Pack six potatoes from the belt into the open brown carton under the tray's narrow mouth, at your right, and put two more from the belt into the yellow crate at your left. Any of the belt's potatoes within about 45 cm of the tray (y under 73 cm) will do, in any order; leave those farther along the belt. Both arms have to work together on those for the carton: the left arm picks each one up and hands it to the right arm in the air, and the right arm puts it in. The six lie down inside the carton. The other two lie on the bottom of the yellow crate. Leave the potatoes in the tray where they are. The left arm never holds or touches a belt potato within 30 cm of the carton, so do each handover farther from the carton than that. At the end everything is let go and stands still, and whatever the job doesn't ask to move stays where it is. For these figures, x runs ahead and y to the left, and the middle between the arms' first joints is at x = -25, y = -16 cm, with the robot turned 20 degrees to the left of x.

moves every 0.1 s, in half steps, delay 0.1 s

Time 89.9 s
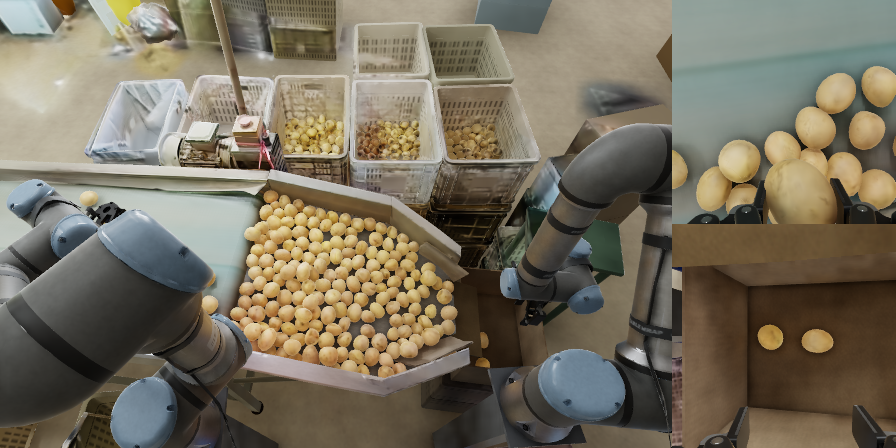C556 R633788357485597481512521597072 L373711356521598496594479475046

R437270500513504533500 L719516522493494470490
R402286504513504538500 L720516521493494470490
R373300508514504543500 L720516521493494470490
R342326512515504546500 L720516521493494470490
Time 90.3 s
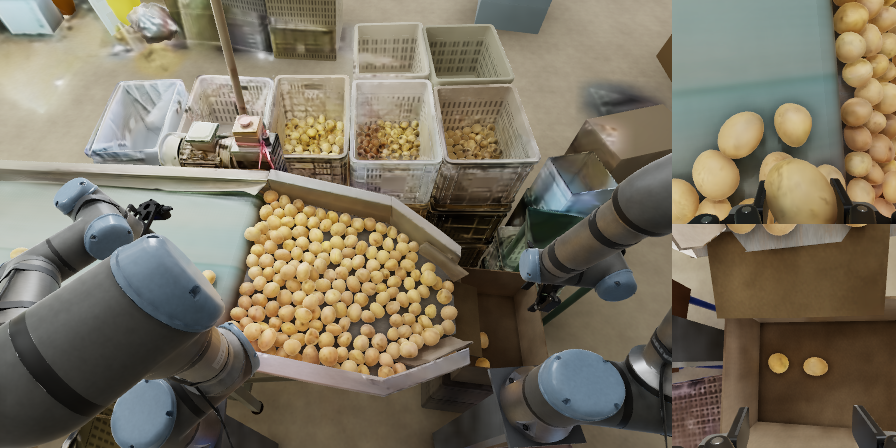C556 R626760357472595486511517598072 L399714359533594494592466478046

R318346516514506547500 L720516521493494470490
R296374519515506550500 L720516521493496470490
R282396520515506550500 L720516521493496470490
R272414522515504550500 L720516521493496470490
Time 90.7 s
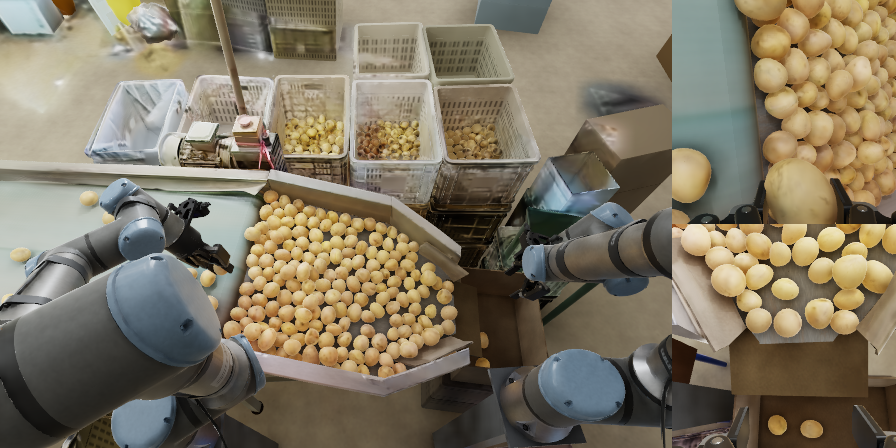C556 R605741359454589493510513599072 L426716362545589493587454482046

R267424522515504550500 L720516521493494470490
R263432522513504549500 L720516521493494470490
R262436520513504549500 L720516521493494470490
R260436519513504549500 L720516521493494470490
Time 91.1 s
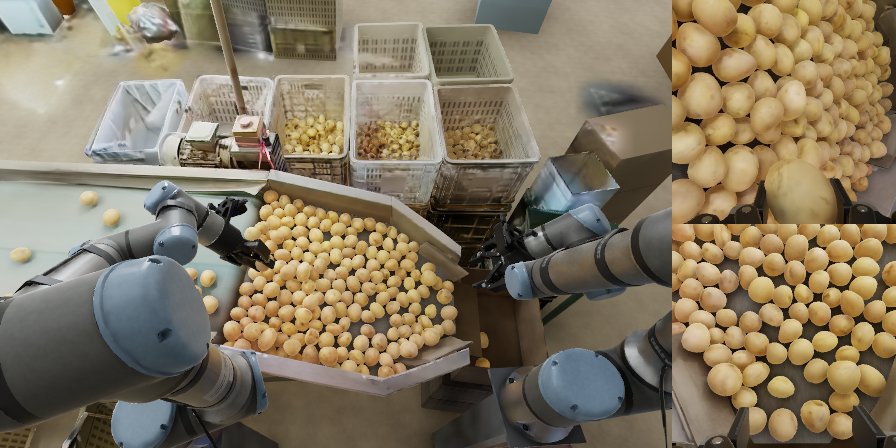C556 R578732363437578500510508599072 L452718365556582492581443485046

R261438517513504549500 L721516519493494470490
R261438517513502549500 L721514519493494470490
R262438515513502549500 L720514521495496470490
R274440514512502547500 L703512519494496472490
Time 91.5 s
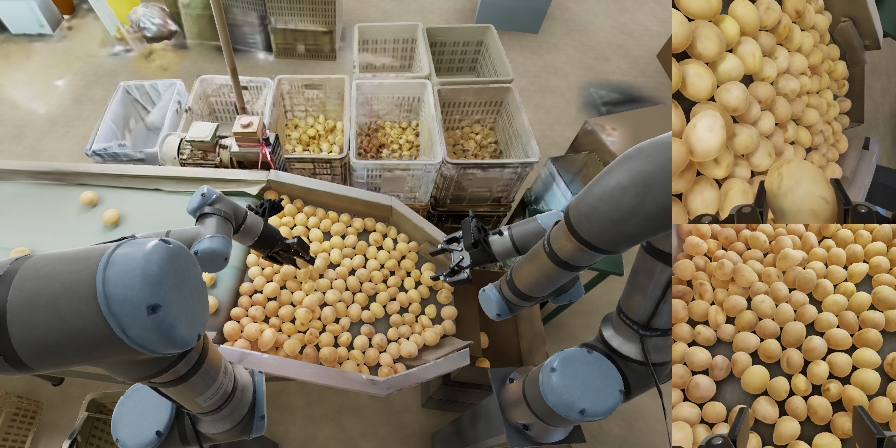C556 R549725367423564506511504599072 L478720368566575491574433489046

R287444514512502544500 L688510518495496475490
R329456511509502536500 L648508512495498479490
R367466507508502529500 L616506509496498485490
R413478504504502520500 L576504505498498490490
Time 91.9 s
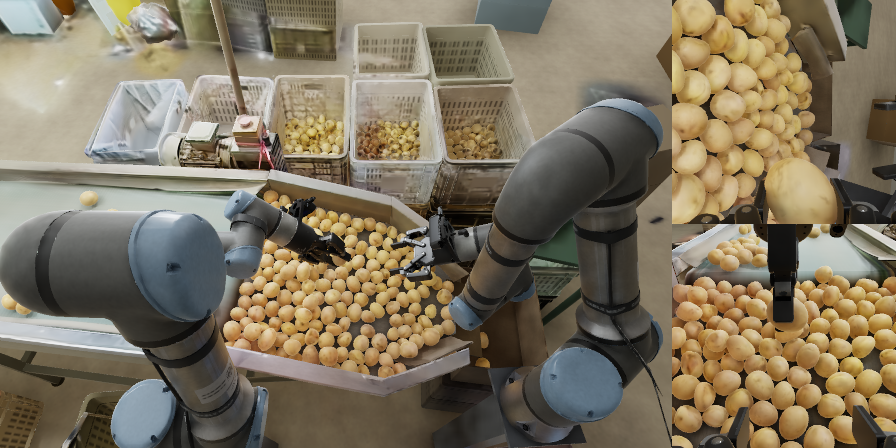C556 R524718369413549510512501599072 L500722370574567491567426492046

R447488503503502513500 L546502503499500493490
R472494502501500507500 L526500502
R487498500 L513498502
R493498501 L506498501
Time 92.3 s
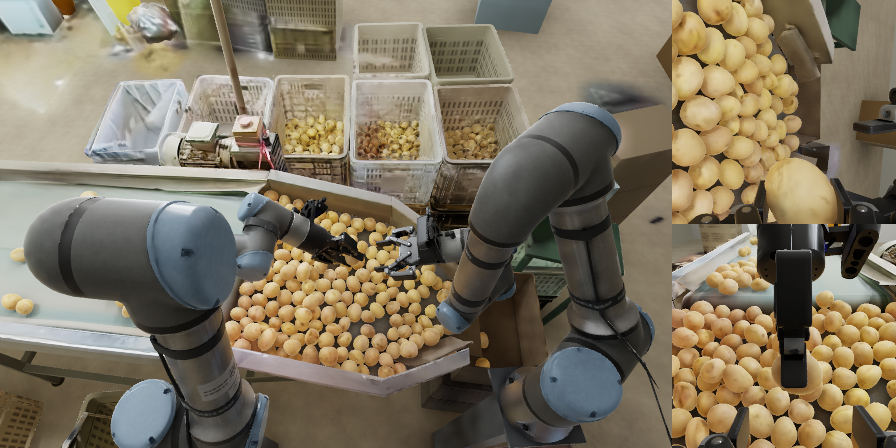C556 R516716369410543511512500599072 L507722370576565490564424492046

L504496502
L504498502
hold
hold
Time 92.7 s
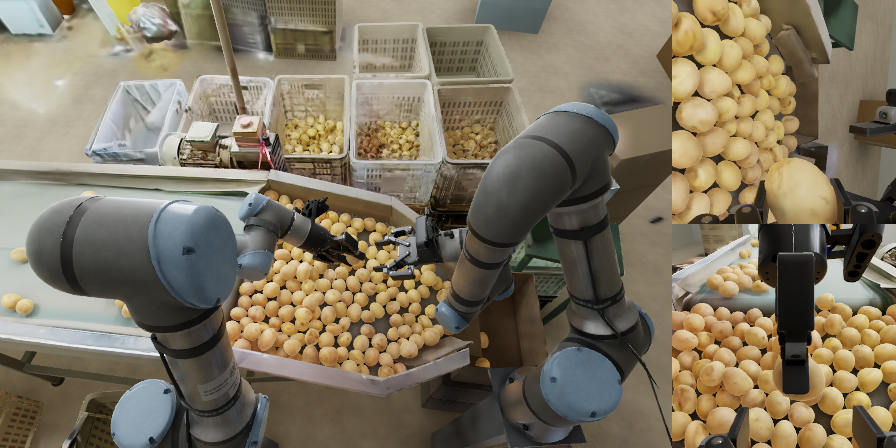C556 R515716369410542511512500599072 L507722371576564490564423492046

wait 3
R486506502
R469512504
R437520509
R411528513
R409528512
R416524512
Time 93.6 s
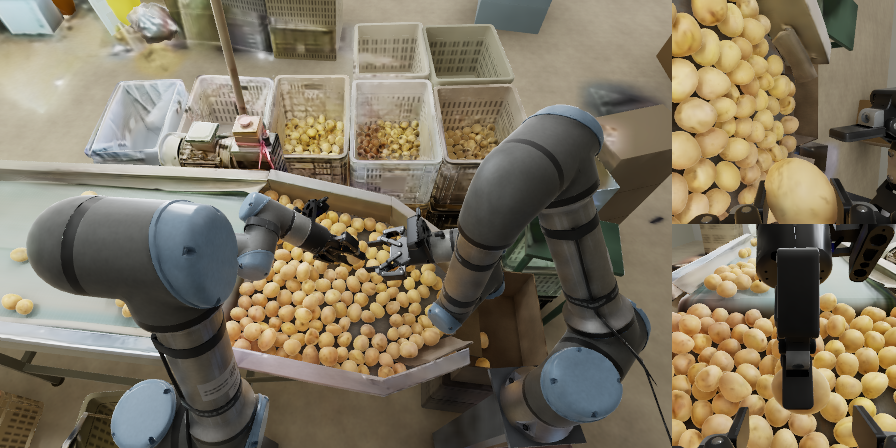C556 R509718370410542511512500599072 L507722371576564490564423492046

R442518509500502500460
R463510506500502500460
R480504504500502500460
R492502503
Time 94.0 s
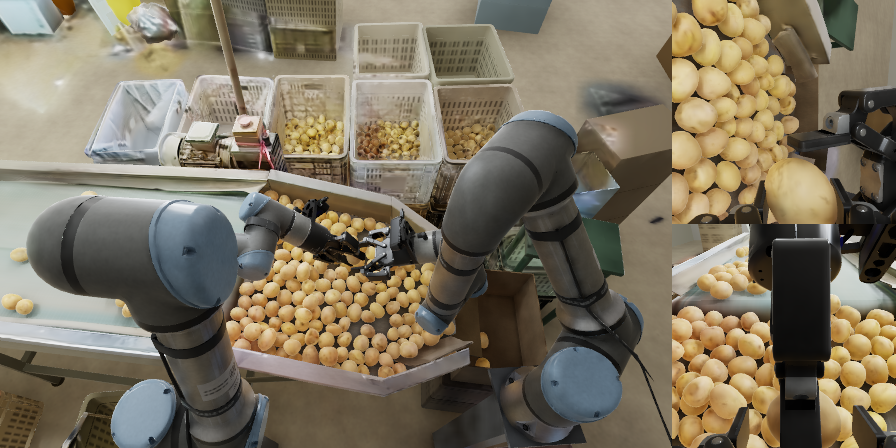C556 R501720371410542511512500599065 L507722371576564490564423492046

R497500501500500500460 L498498499500500500520
R498500499500500500460 L500498500500500500520
R513502497499498497460 L487486503500500500520
R528504498498498495460 L476476504500500500520
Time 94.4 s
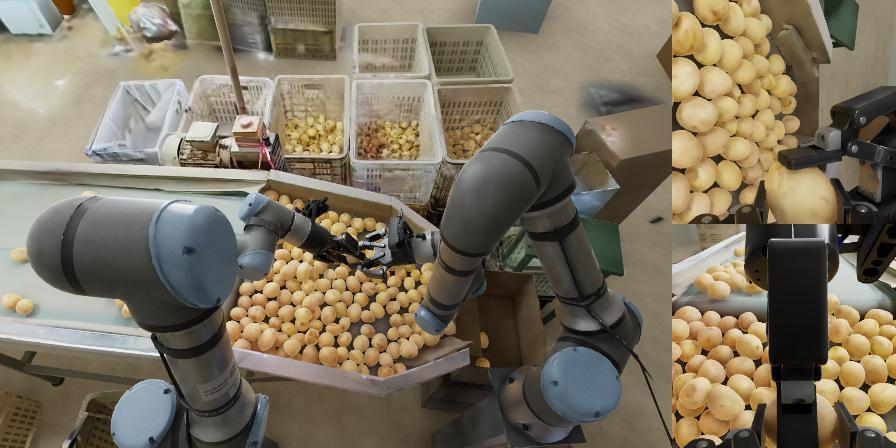C556 R501720372410543511513500599049 L507722370576564490564423492046

R572512498497498487490 L438448507502498501519
R612518500494498481490 L403426510
R659528499491498473490 L354424505500496509500
R693534498489496468490 L316430502498492517500
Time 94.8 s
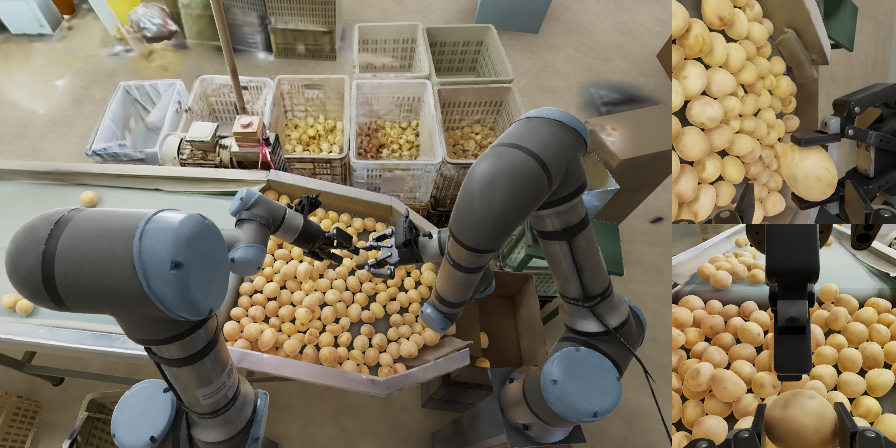C556 R508722372412547510512501599049 L501717371576565491564424493066

R716538497489496463490 L286450494498488526500
R730540497488496461490 L268466485497486532500
R735540495487496460490 L258480479496484536500
R739540492487496460490 L252488477496482538500
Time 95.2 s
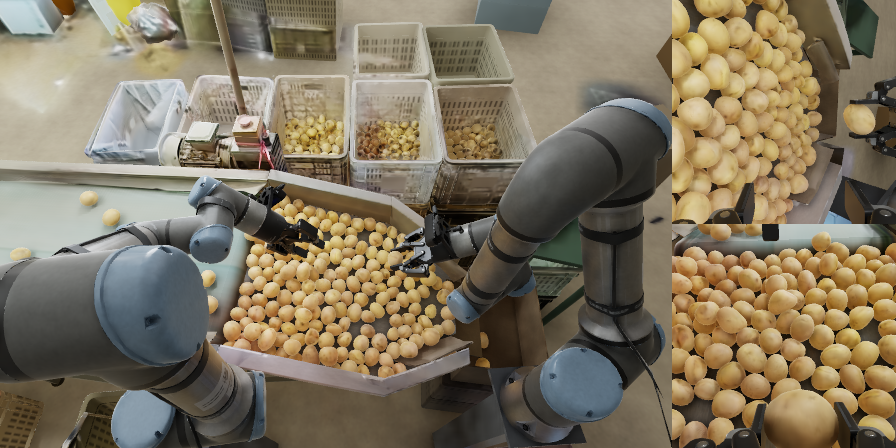C556 R532727372420560507511503599049 L477711372570571494571430496066

R740540490485496459490 L250492476496482540494
R742540489485496459490 L250494476496482540494
R742540489485496459490 L250496476495480542494
R742540491487494460490 L249496475495480542490
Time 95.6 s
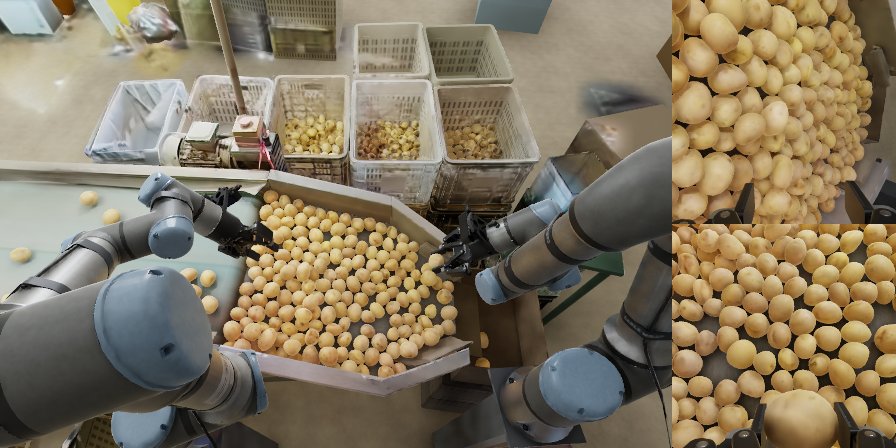C556 R561732372432573502510507599049 L447710369557582497582443503064

R742544491488494458490 L248494477496480543500
R742546491486494457490 L248494477496480543500
R736562493486494457490 L248494477496480543500
R732576493486494457490 L245492478496482543500
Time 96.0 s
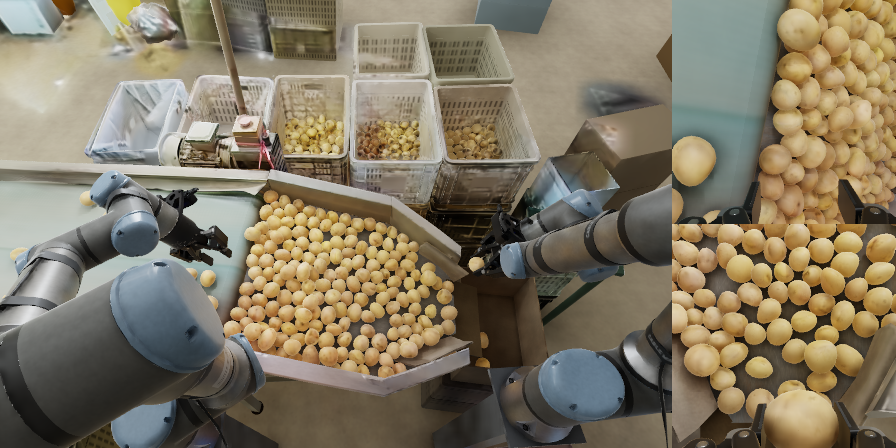C556 R590738372446584496510511599049 L417710367542591500590458511057

R716602494486494457490 L245492478496482543500
R702626494485494454490 L245492478496482543500
R675656494486496457490 L245494478496480540500
R654680497486496457490 L245494478496480540500
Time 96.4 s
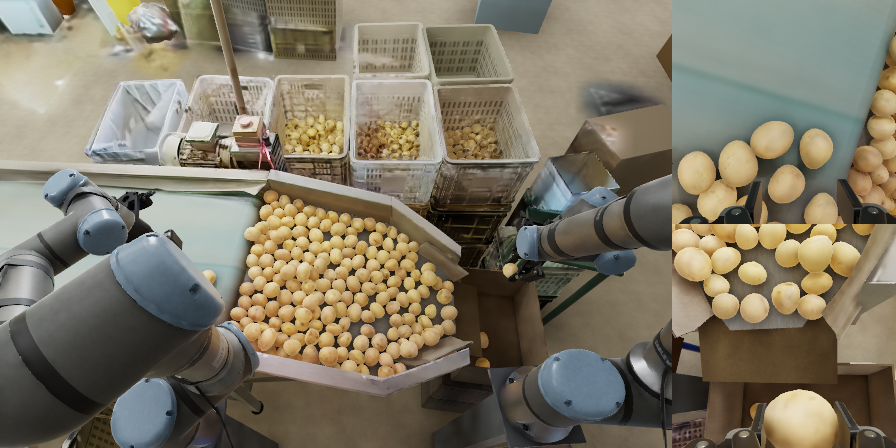C556 R616749371462592490510515598049 L387709364526597501595475519056

R620702497487496460490 L253500479496480540500
R593718497487496462490 L262504479496482538500
R562716497489496468490 L301534483497486532500
R540708496492498471490 L337560486498488526500
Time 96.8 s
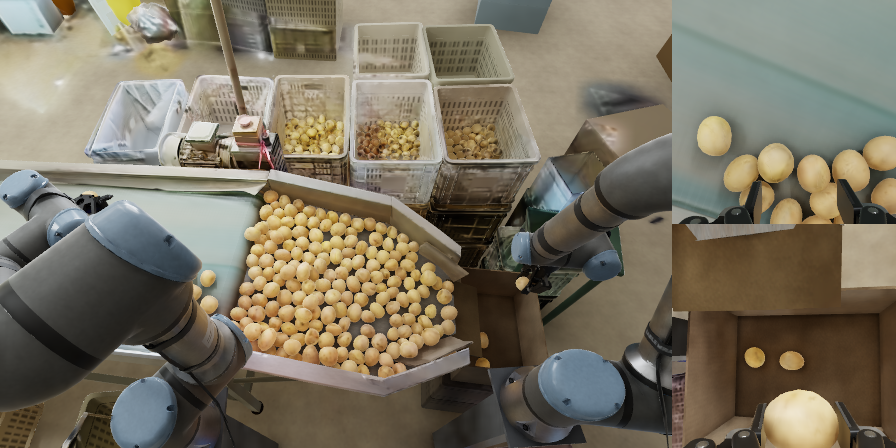C556 R632772371479596484511519598049 L358709362510600501596491527056

R521670497494498477490 L389572489498492517500
R513634497496498482490 L429576494499496511500
R505588498498498490490 L462560495499498506500
R503552499499500493490 L481540497
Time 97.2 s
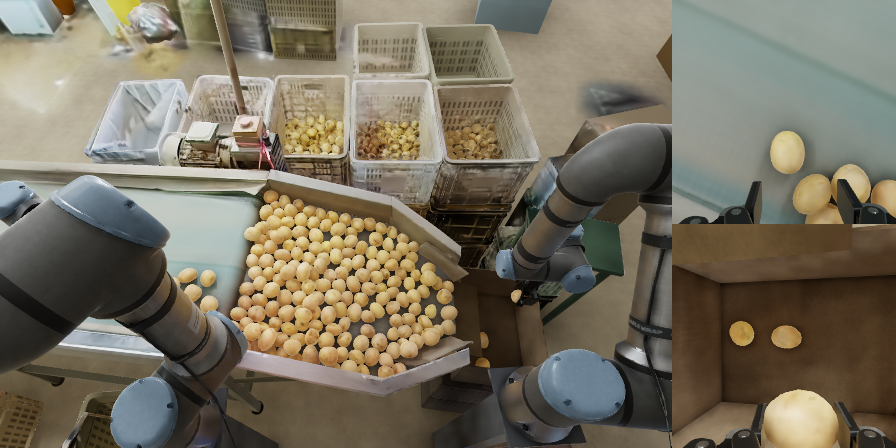C556 R635793371489597481512521597049 L342717360501600500595499531056

R503528499 L492522498
R502514501 L496510500
R502506501 L498504499
hold
